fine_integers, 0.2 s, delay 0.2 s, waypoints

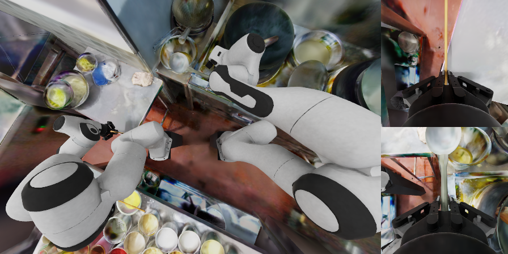R 359 -102 212, 18 33 -92, 88 -48 0, 22. L 50 553 63, -4 -7 -100, 99 -16 -3, 7. Camera -8 -32 864, 12 7 -99, 1 -100 -7
35922,-10166,21245,-24972,-14762,-4934,2199,5034,55316,6309,23692,20179,-1209,672

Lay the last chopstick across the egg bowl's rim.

35969,-10135,21232,-25134,-14697,-4909,7,5229,55323,7427,23623,20024,-858,21
